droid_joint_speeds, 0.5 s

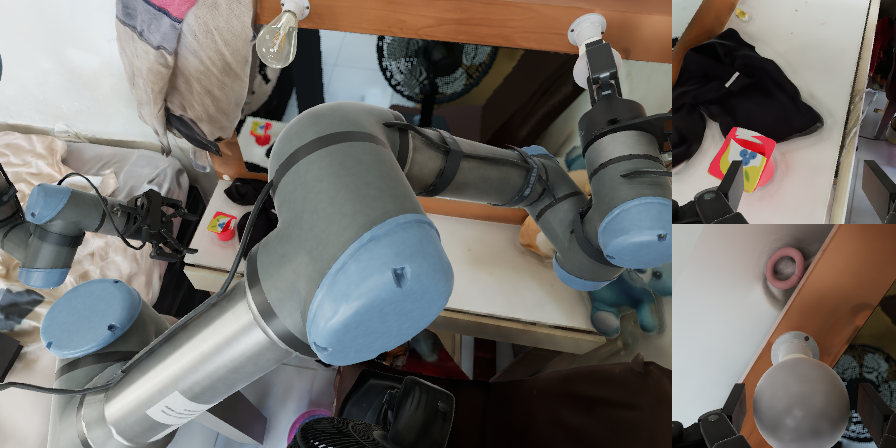R joints -157 -140 -69 34 152 62, 398 -903 569, 99 -9 5, -1 -53 -85, 76. L joints -114 -137 -146 49 66 50, 308 -180 141, 32 -59 -74, -95 -21 -25, 80. Camera -163 -570 913, 57 6 -82, 10 -99 -1

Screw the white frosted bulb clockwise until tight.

[-0.01, -0.01, 0.02, -0.01, 0.02, 0.00, 0.78, 0.00, 0.00, 0.00, 0.00, 0.00, 0.00, 0.09]
